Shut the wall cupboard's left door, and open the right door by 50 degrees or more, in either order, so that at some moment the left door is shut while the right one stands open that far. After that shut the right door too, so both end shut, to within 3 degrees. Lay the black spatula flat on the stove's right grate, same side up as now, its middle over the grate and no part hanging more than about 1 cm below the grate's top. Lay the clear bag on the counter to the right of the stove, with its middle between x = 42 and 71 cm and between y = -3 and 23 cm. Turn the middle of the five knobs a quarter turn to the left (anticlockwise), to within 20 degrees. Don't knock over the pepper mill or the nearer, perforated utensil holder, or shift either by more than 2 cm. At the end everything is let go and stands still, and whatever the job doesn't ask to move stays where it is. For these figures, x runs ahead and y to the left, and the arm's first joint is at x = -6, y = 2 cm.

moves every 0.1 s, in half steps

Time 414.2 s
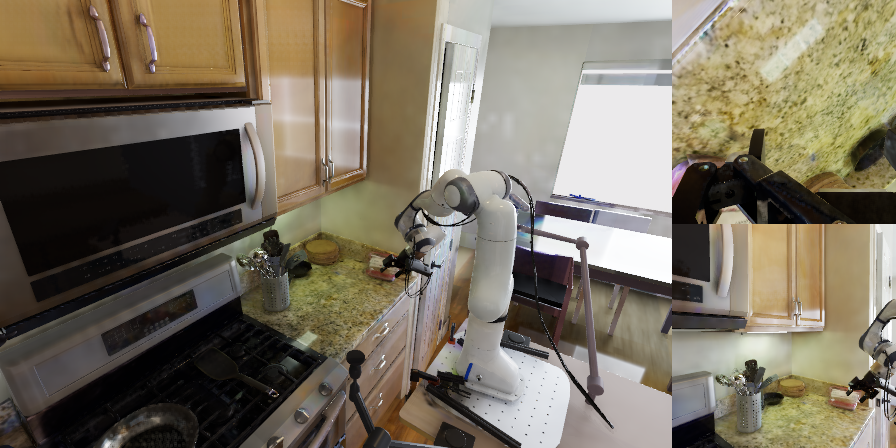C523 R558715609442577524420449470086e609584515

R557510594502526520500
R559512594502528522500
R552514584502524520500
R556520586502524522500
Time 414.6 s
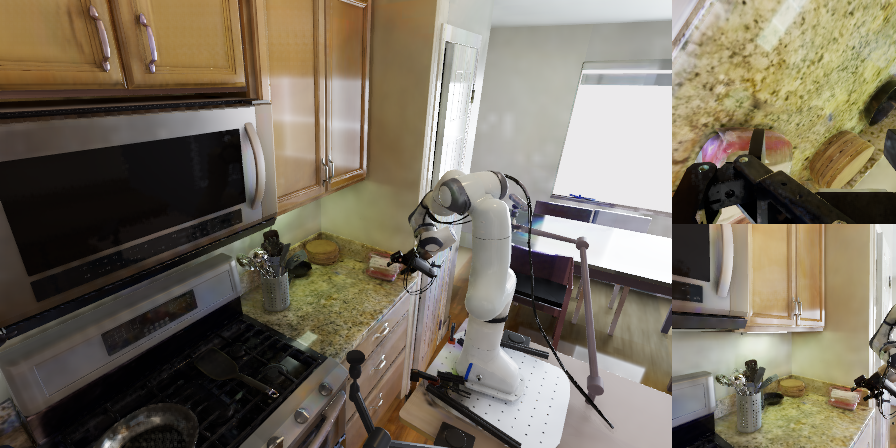C523 R566715620436569533424438481086e608586520

R555524588502526524500
R546524577502522520500
R550530577502524522500
R550534581501526526500
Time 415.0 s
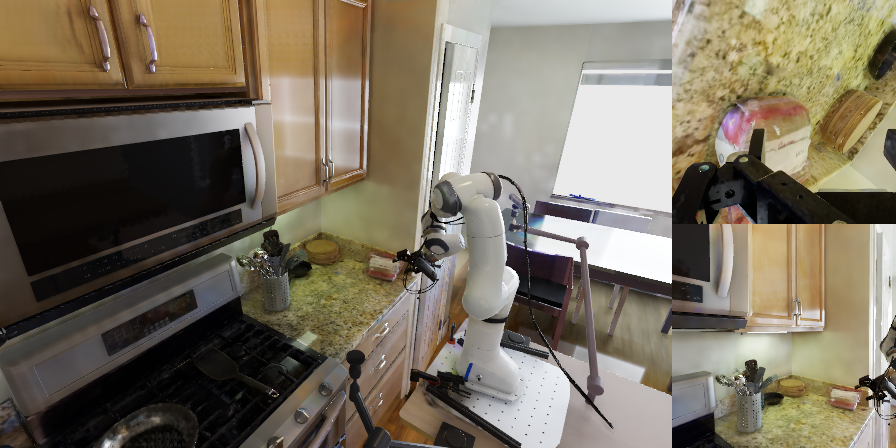C523 R573716630432559543431428490086e606590527

R540530566502520520500
R545538569502522524500
R547542573503524528500
R550546581505528535500
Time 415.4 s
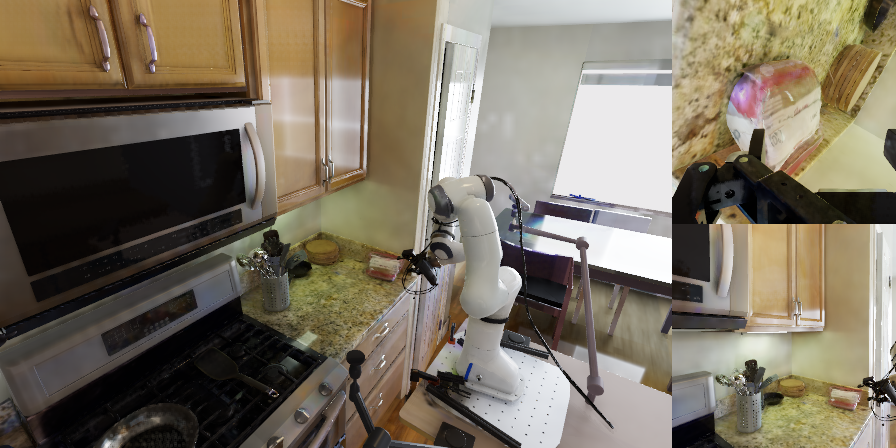C523 R579719640430546554443418496086e604595535

R552554582503530534500
R538550562502520524500
R523550555500514518500
R509542551498510516500
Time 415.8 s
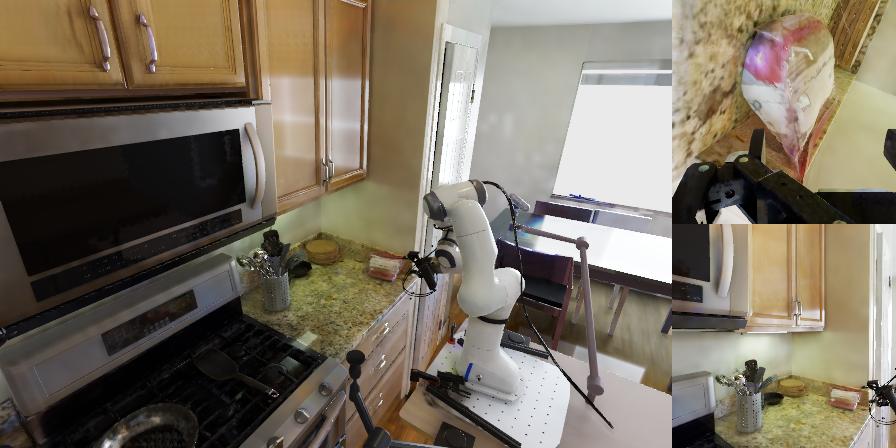C523 R585723649432535564454411500086e602602545

R503536551499510514500
R504536545497508514500
R502534536495506512500
R501532530493504509500
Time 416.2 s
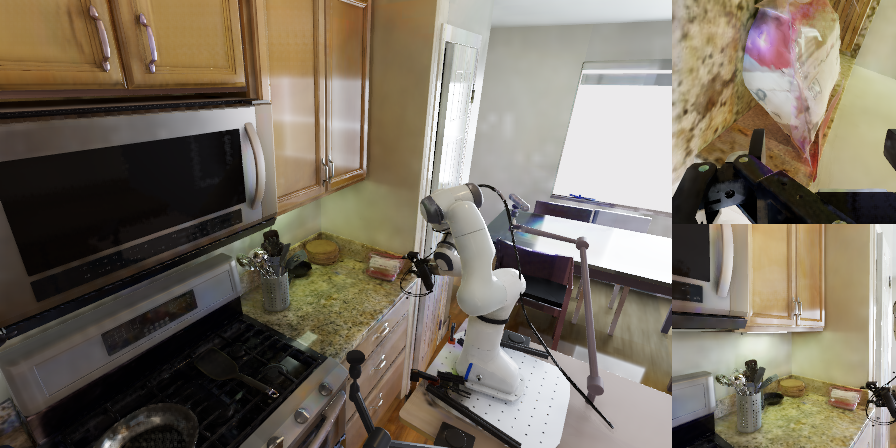C523 R585726655433531567458409500086e601607549

R497530526493502507500
R494528523493502507500
R492528521493502505500
R492528519493502505500
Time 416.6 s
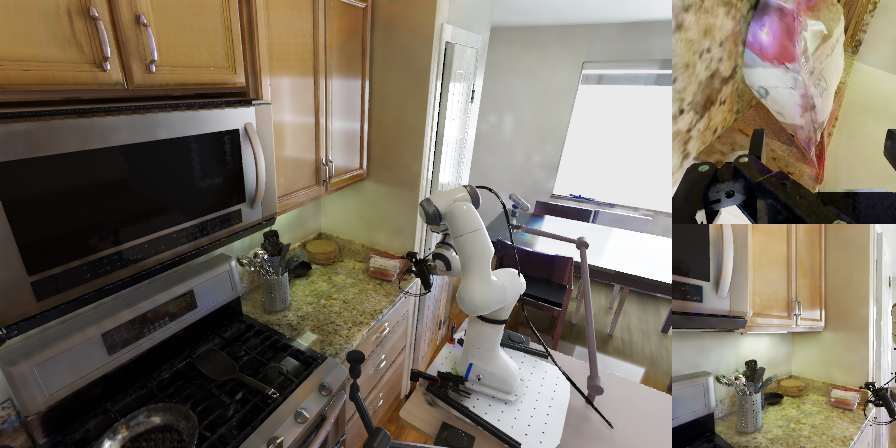C523 R584727657433530568459409500086e601609551

R494528518491500505500
R499526514491500505500
R501526510491502505500
R503524506491502505500
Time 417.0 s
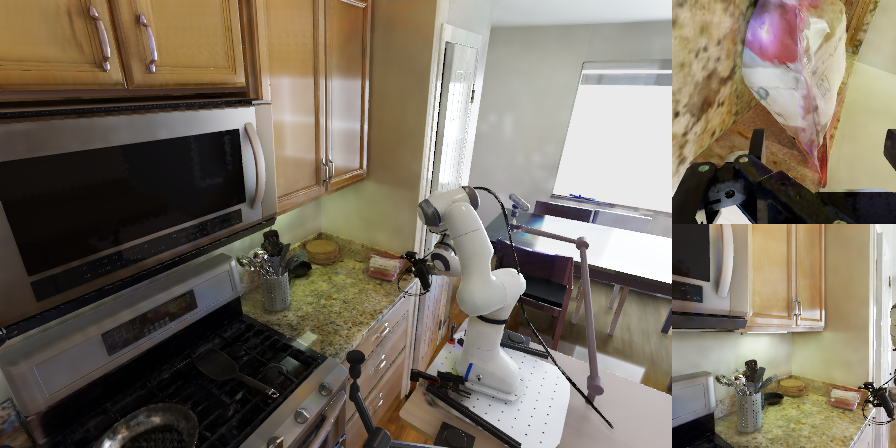C523 R583728659433530568459409500086e600610552

R504524504491502505500
R504522504492502503500
R504522504492502503500
R504520504494500503500
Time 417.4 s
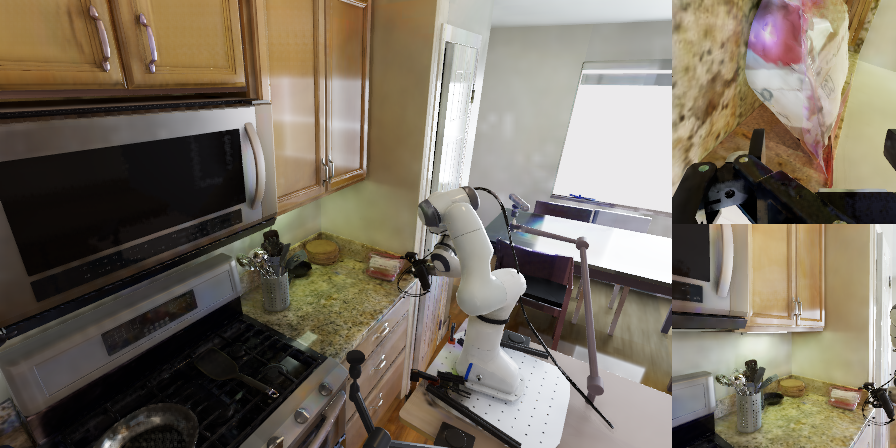C523 R584729659433530568460408501086e600611552

R502516502
R500510500
R498502500
R498498498
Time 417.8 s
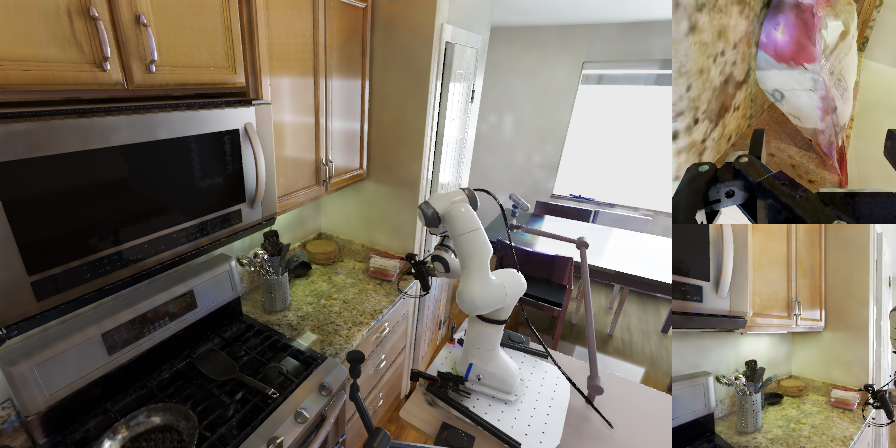C523 R584731660433530567461408503086e601613554

R498496496
R499496494
R499498494
R500496496
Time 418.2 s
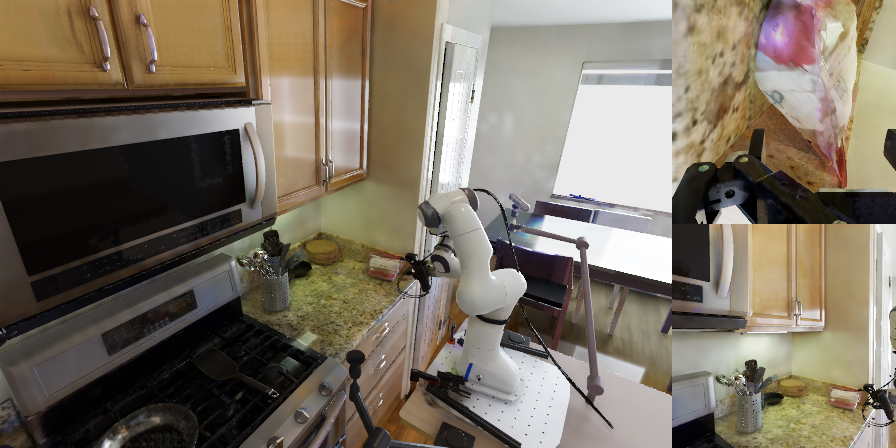C523 R584731660432531567461408503086e601613554

R500496496
R500496498
R502494498
R502494498
R493500509
R484506522
R472516537498502498500
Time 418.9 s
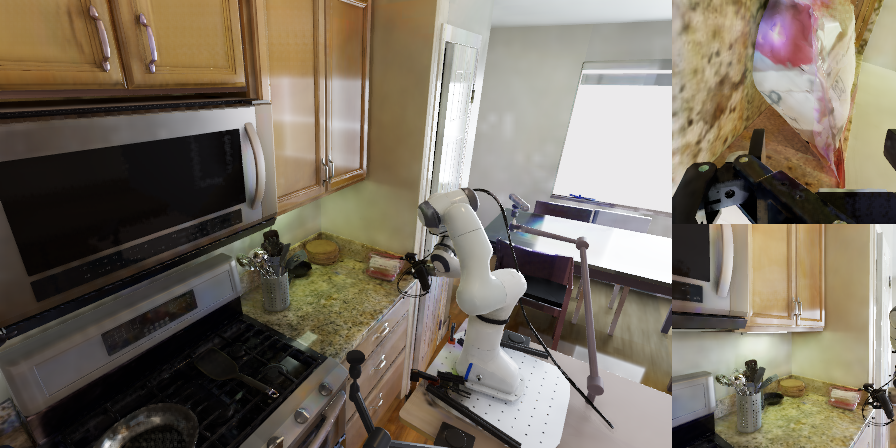C523 R583730661432531567461408503086e601613554

R463526549
R459534550
R457538550
R459536546
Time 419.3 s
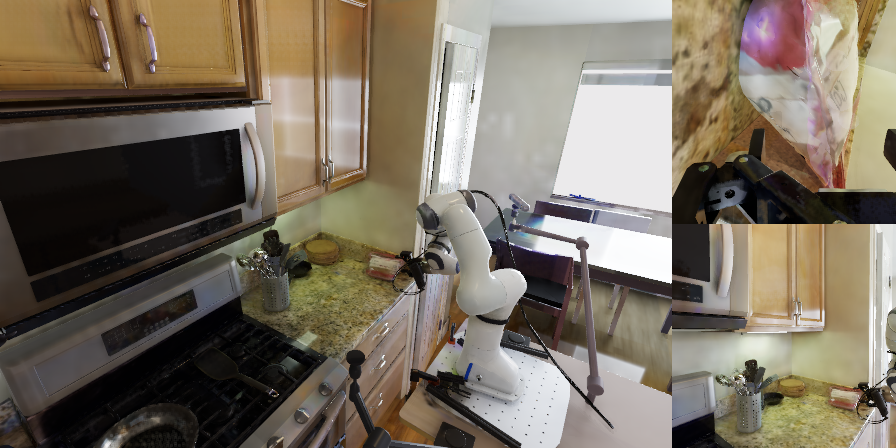C523 R577731666432532566460408503086e599615555

R462532542
R464528539
R464524535
R468522515503498494500
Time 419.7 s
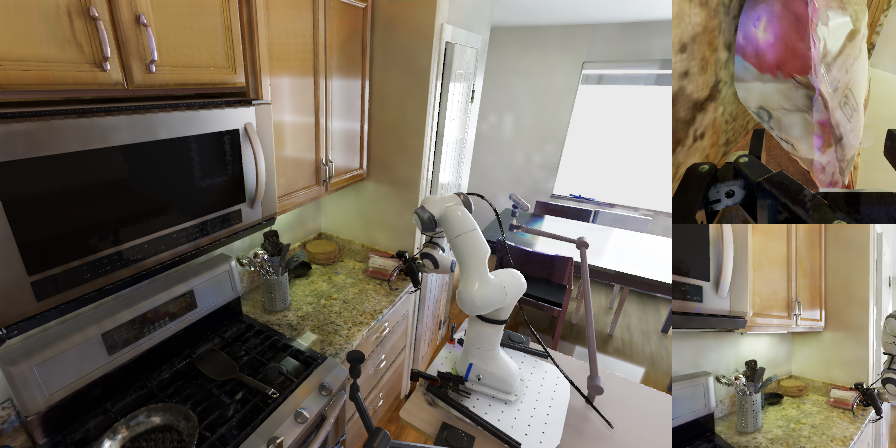C523 R573733670432533565460409503086e598618557

R468520495507490493500
R468518477509484489500
R468518463514478485500
R469516453516472482500
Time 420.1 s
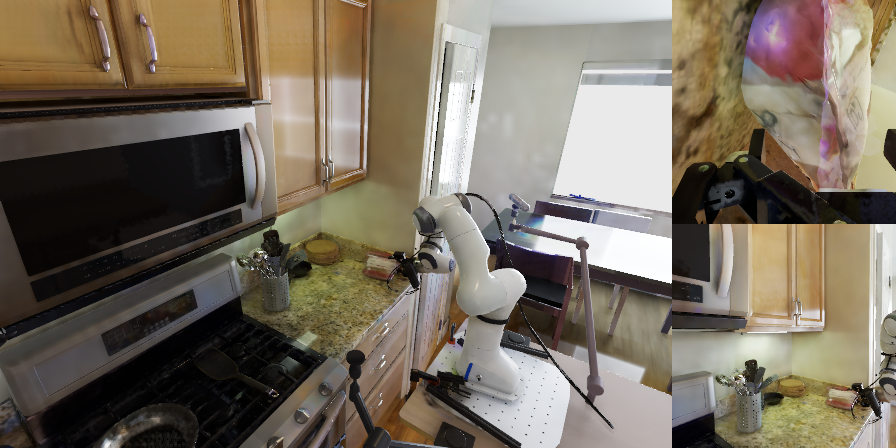C523 R570734668429534562455411498086e596619556

R469514447520468482500
R470512443522466478500
R471510445524466478500
R476506455520474484500
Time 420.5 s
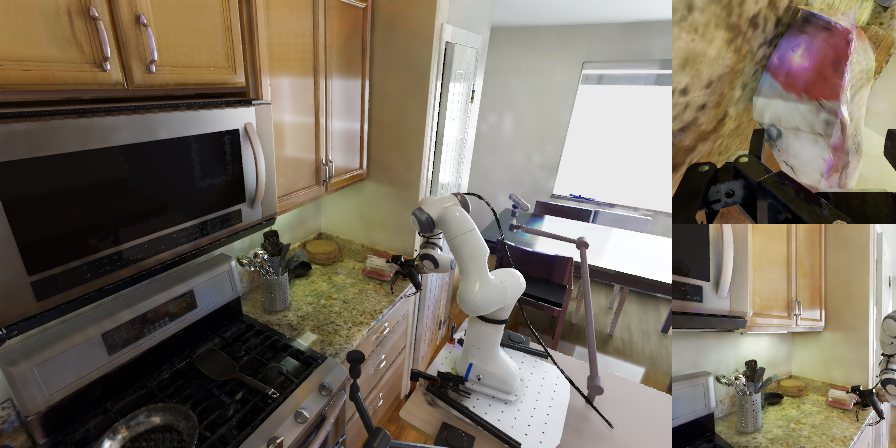C523 R566735662424537553447417483086e595619556

R478504460518476486500
R480502462515478487500
R480500462515478487500
R480500464515480489500
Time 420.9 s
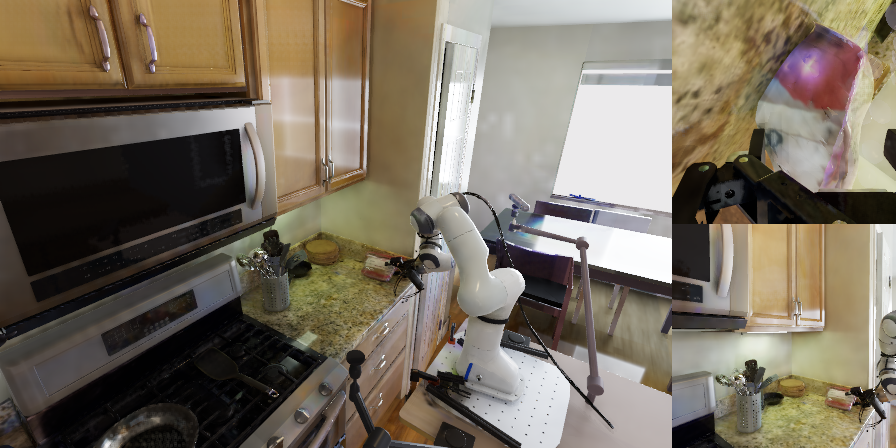C523 R565736659422540548444422473086e594619555

R480498464515480489500
R480498462515480489500
R481496466515482491500
R485494470511486495500
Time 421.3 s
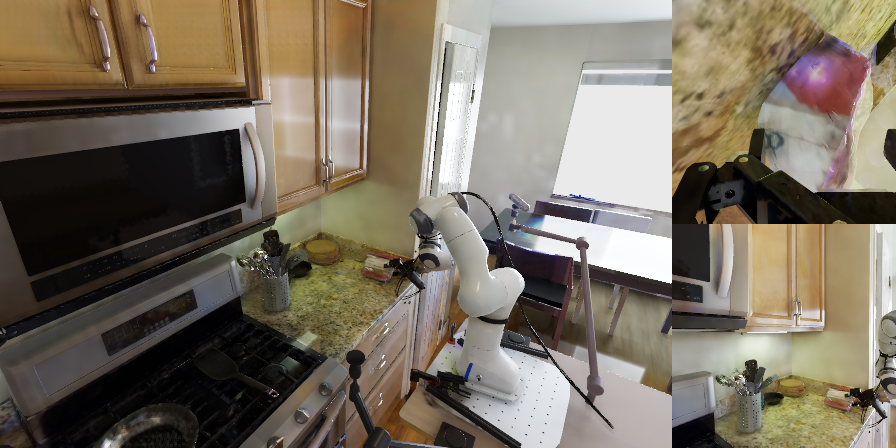C523 R563737657421542544442427465086e593618555

R486494475508490499500
R490492479506494501500
R490492479506494503500
R490492479506496503500
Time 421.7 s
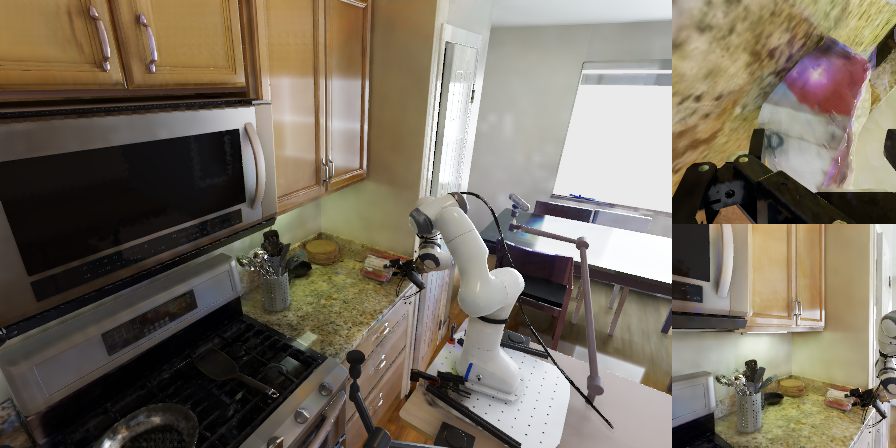C523 R563737656420542543442428463086e593618554

R492492483504496500500
R495494489
R496492496
R500494500
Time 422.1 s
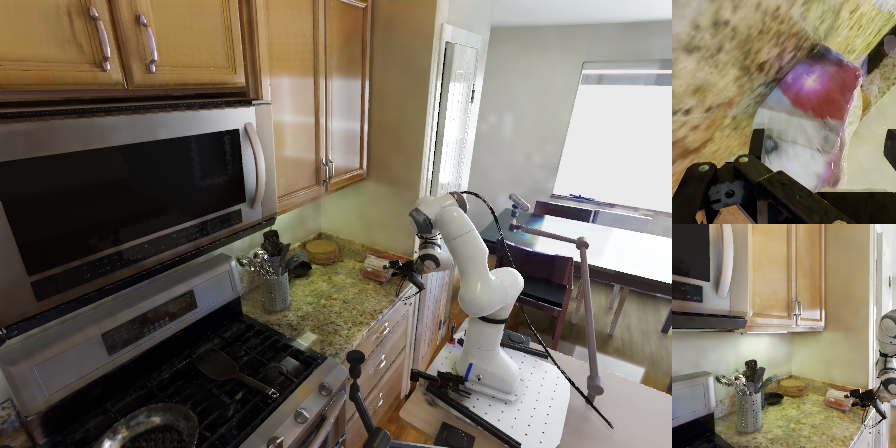C523 R562737654419542542443428461086e592618553

R502496502
R502498504
R502500504
R502502504
R502502504
R502502504
R502502504
R502502504
R502502504
R515502512504500500500
R526502517
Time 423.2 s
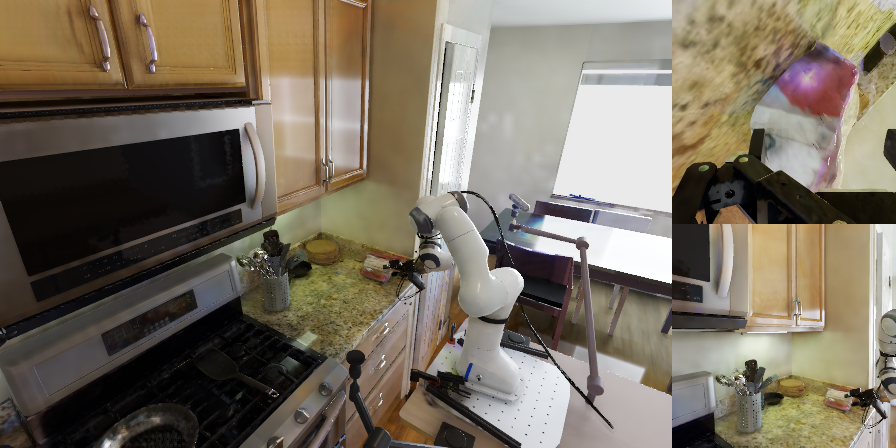C523 R562736654419541542443428460086e593617553

R527502531508496499500
R522504542510492499500
R512508537506492499500
R493518529502490498500
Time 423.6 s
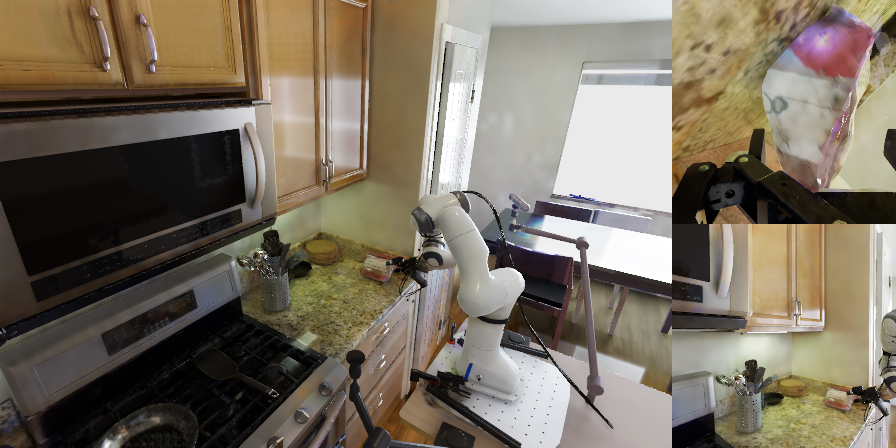C523 R566733658419539545443430457086e595617555

R480528518500488498500
R471532513498488498500
R473532509496488498500
R473532507496488496500
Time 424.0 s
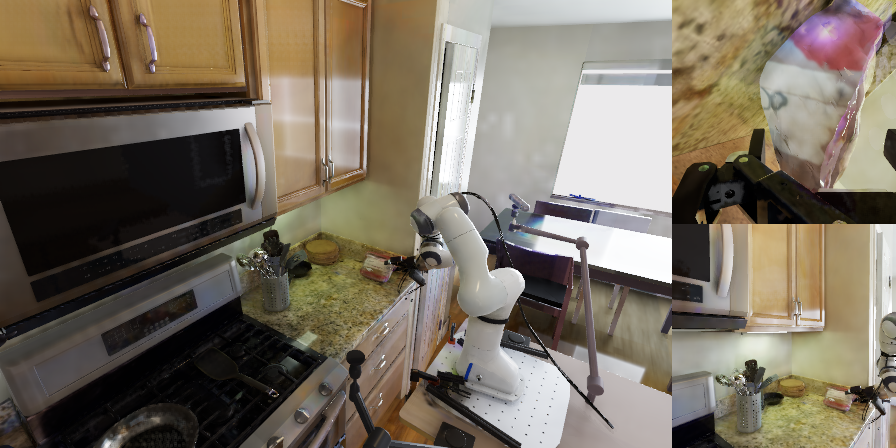C523 R564733660418538543444431454086e594619556

R475530508496490496500
R475530508494490497500
R473530507494490497500
R477530506494490497500
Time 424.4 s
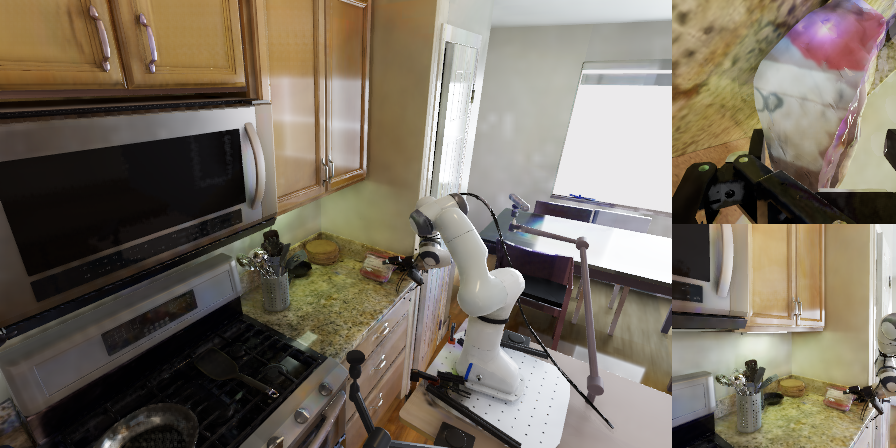C523 R561733661417538542445431453086e594620556

R483530504494492497500
R488530503492494497500
R490530501492494497500
R490528501492494497500
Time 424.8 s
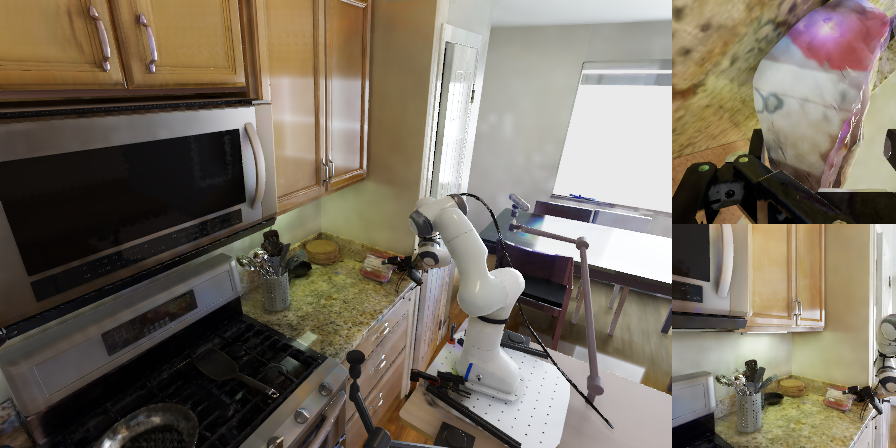C523 R560733661417538541445432452086e593621556

R490528501492494497500
R492526501494496497500
R496520504
R498510502
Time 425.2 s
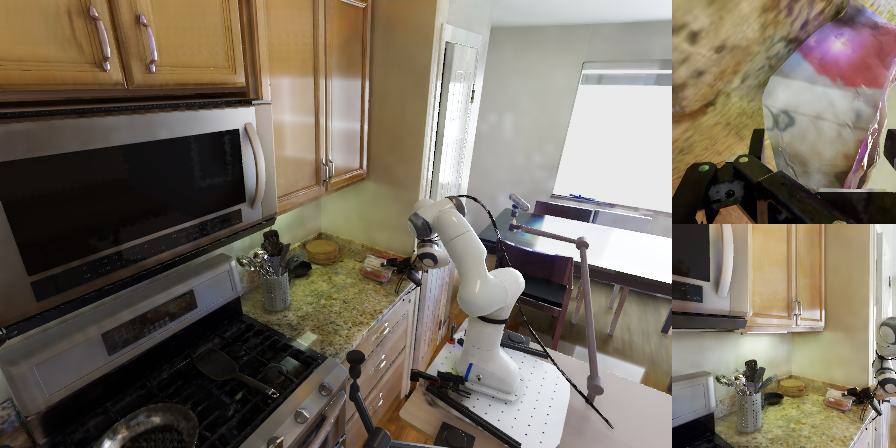C523 R559737661417540538445431453086e593623557

hold
R502494500
R502492500
R502494498
R504494498
R504494498
R504494498
R502494498
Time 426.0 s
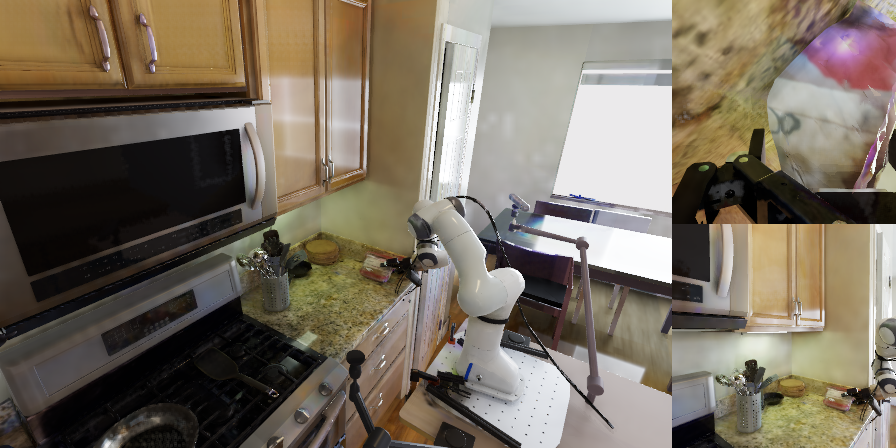C523 R559737662417540538445431453086e592624558

R502494496
R500494496
R500494496
R500494496500500500460
R500496496500500500460
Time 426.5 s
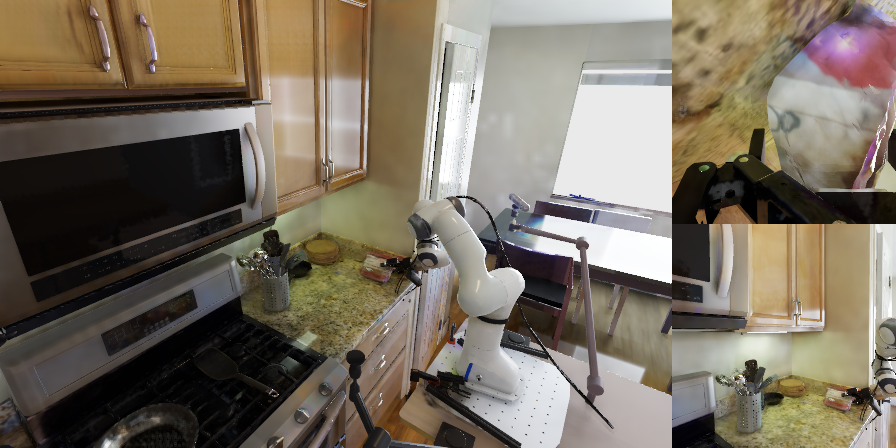C523 R559737662417540538445431453078e592624558

R500496496500500500460
R500498496500500500460
R500500496498500500460
R500500498500500500460
